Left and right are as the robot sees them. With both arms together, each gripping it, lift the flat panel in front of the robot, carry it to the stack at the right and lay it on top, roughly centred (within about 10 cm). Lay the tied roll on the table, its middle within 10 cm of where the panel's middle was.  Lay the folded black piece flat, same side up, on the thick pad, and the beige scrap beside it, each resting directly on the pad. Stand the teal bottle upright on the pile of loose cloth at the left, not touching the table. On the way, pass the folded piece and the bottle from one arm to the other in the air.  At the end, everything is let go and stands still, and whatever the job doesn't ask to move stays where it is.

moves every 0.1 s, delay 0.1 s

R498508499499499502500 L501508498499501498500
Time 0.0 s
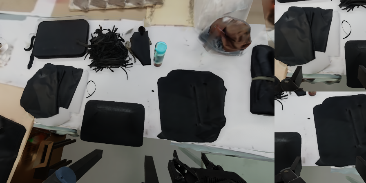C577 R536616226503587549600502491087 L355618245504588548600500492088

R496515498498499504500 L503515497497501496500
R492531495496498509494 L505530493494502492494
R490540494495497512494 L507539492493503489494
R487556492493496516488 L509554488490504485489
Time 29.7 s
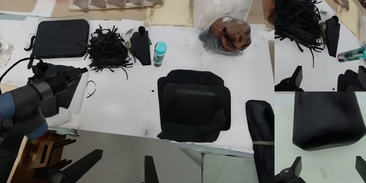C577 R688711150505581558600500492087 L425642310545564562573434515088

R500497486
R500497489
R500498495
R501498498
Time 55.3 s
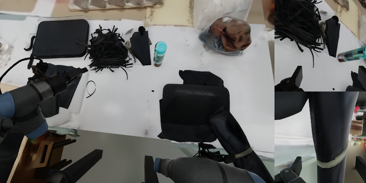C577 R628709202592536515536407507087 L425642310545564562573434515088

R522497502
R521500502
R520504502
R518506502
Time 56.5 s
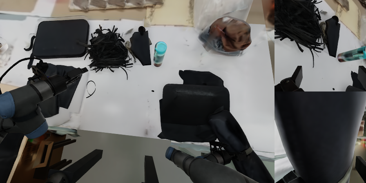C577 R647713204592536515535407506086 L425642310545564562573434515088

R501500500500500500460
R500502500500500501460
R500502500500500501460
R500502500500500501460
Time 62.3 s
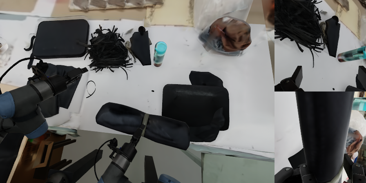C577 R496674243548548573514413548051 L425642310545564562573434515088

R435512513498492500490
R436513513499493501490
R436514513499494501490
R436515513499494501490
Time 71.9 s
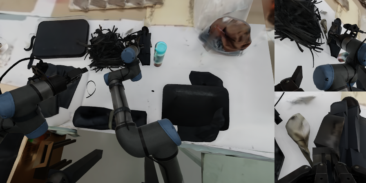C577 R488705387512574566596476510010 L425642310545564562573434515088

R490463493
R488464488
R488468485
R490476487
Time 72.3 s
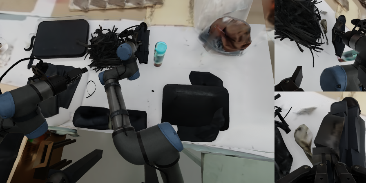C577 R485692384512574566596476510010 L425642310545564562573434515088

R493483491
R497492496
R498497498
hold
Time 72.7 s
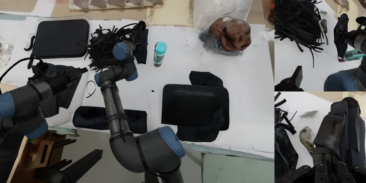C577 R482686381512574566596476510010 L425642310545564562573434515088

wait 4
R500494496500499500490 L503500502499500498500
R499488492500497500490 L505499505499500496500
R498474483500495500490 L509499510499501493500
R497466478500493500490 L511499513499502492500
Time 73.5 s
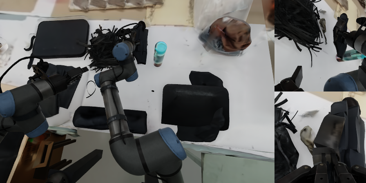C577 R482684379511575566596475512009 L426641311547563561571432516088

R496456469500492500490 L515499517498502489500
R493452465500490501490 L517499520497502488500
R491452458500489501490 L521499524497503485500
R489456455500488500490 L524498527497504483500
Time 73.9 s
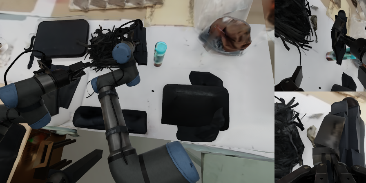C577 R481668367503575566594476522009 L432641318557558559562423516088

R487464450500487500490 L525498528497504482500
R485467448501487500490 L524498528497503482500
R484471446501487501490 L521499525497503484500
R483472446501487500490 L519499522497503486500
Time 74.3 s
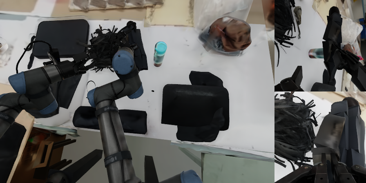C577 R476655349493575566590476537009 L441640327571545554544412516088

R485476452500489500490 L516499517498502489500
R486479458500490500490 L513499515498502491500
R491485471500493500490 L510500510499501493500
R493490479500495500490 L507500507499501495500
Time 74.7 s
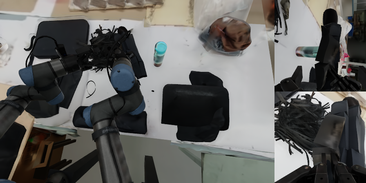C577 R471647332484575565584476549009 L446640334578536551532407518088

R497495491 L504501503
R498498496 L502500501
hold
hold
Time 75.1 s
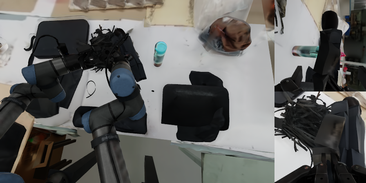C577 R470645328482575564582476551009 L447640335579534550529406518088

L507502504
L513504508
L526508517
L533511523
L538513525
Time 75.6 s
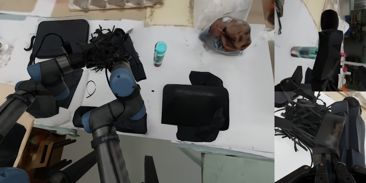C577 R470645328482575564582476551009 L453641339580534550529406518088

L535513524
L532513520
L530512519
L523511514
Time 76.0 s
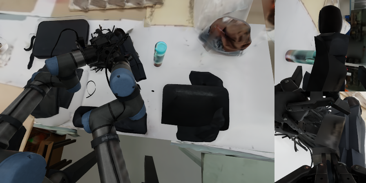C577 R470645328482575564582476551009 L466645347580534550529406518088

L518508511
L509506505500500500460
L505503502500500500460
L500502501500500500460
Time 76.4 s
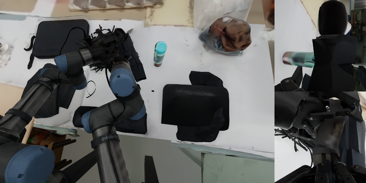C577 R470645328482575564582476551009 L471648351580534550529406518079

L500501501499500500460
L500501500499500500460
L500499500500500500460
L500499500500500500460
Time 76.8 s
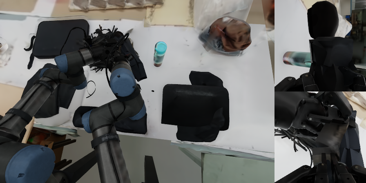C577 R470645328482574564582476551009 L471649351580534550529406519047

L501498500501500500460
hold
L501498499
hold
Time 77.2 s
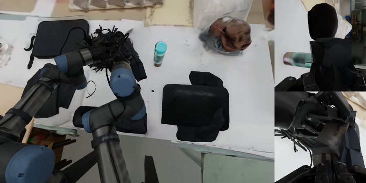C577 R470644328482574564583476551009 L471649351579534550529406519046

R499501499 L501499499
R499501499 L501498499
R499501499 L501498499
R498501499 L502498499
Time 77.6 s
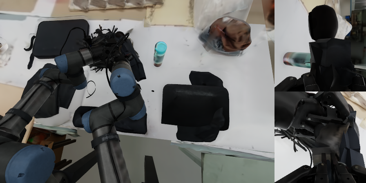C577 R470644329482574564583476551009 L471649351579534550529406518045

R498501499 L502498499
R498501499 L502498499
R498502499 L502498499
R498502499 L502498498
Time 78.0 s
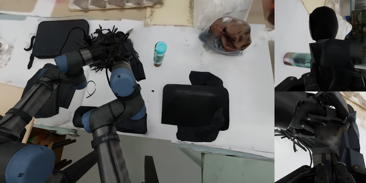C577 R470644329482574565583476551009 L471649351579534551529406519044

R498502499 L502498498
R498502499 L502498498
R498502499 L502498498
R498502499 L502497498
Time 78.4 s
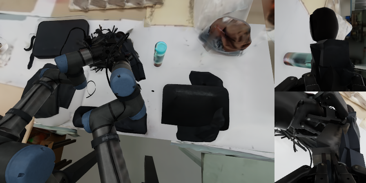C577 R470644329482574565583476551009 L471649351579534551529406519043

R498502499 L502497498
R498502499 L503497498
R498502499 L503497498
R498502499 L503497498
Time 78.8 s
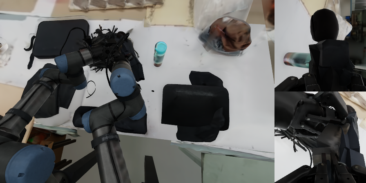C577 R470644329482574565583476551009 L471649351579534551529406519042

R498502499 L503497498
R498502499 L503497498
R498502499 L503497498
R498502499 L503497498
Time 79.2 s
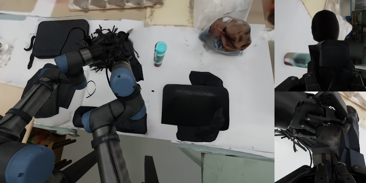C577 R470644329482574565583476551009 L471649352579534551529406519041

R498502499 L503497498
R498502499 L503497498
R498502499 L503497498
R498502499 L503497498
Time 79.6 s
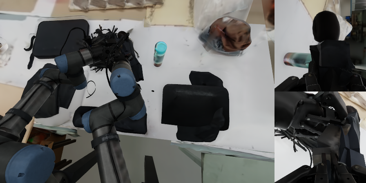C577 R470644329482574565583476551009 L471649352579534551529406519041

R498502499 L503497498
R498502499 L503497498
R498502499 L503497498
R498502499 L503497498
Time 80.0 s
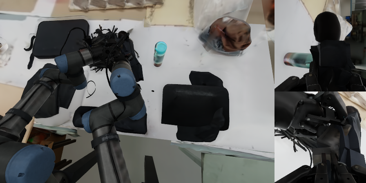C577 R470644329482574565583476551009 L471649352579534551529406519039

R498502499 L503497498
R498502499 L503497498
R498502499 L503496498
R498502499 L503496498
R498502499 L503496498
R498502499 L503496498
R498502499 L503496498
R498502499 L503496498
R498502499 L503496498
R498502499 L503496498
R498502499 L503496498
R498503498 L503496498
R498503498 L503496498
R498503499 L503496498
R498503499 L503496498
R498503499 L503496498
R498503499 L503496498
R498503499 L503496498
R498503499499499500540 L503496498
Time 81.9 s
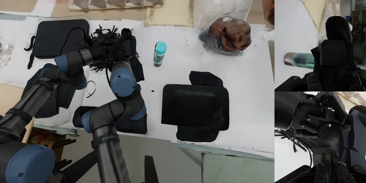C577 R470644329482574565583476551010 L471649352579535551529406519037

R498503499499499500540 L503496498
R498503499499499500540 L503496498
R500503499500500500530 L503497498
R500503499500501500518 L501497499500501500466
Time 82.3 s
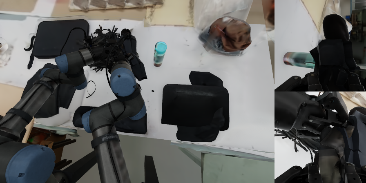C577 R470644328481574564582476552032 L471649351579534550529406519035

R501502500500501500506 L500498500500500500466
L499498500500500500466
hold
hold
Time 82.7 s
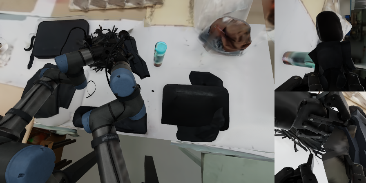C577 R470645328482574564582476551050 L472648351580534550529406518034

hold
hold
hold
hold
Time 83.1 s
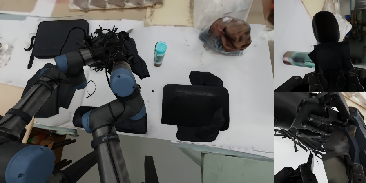C577 R470645328482574564582476551050 L471648351580534550529406518033

R501495495500500500505
R503489490500500500505
R506476479500500500517
R507467473500500500513
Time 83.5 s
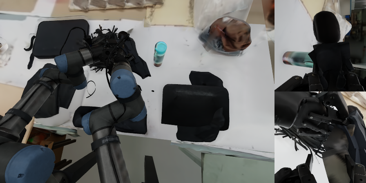C577 R471643326482575564583476551054 L471648351580534550529406518033

R517461467502501501525
R526460467503502503513
R546468473506506507516 L492501502500498500490
R558476480509508511500 L483501505500496500490
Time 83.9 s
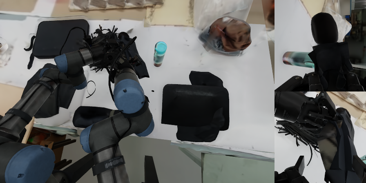C577 R478630315481573566584477549079 L471648351579534550529406518033

R569491489511510513507 L464502510499492501490
R570497493511510513500 L452502513499489501490
R563517505510509511500 L435502516499485501490
R555532514509508510500 L428502518499483500490
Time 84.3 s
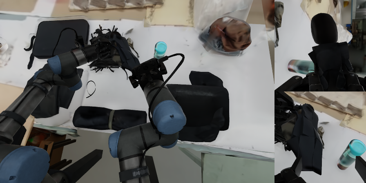C577 R502628311480561577592485536086 L458649355573535558528407522033

R542550525507506508500 L421502520499481500490
R534555529505505507500 L420503521499481500490
R528559532504504506500 L420503521499481501490
R527559532504504505500 L420504522498481501490
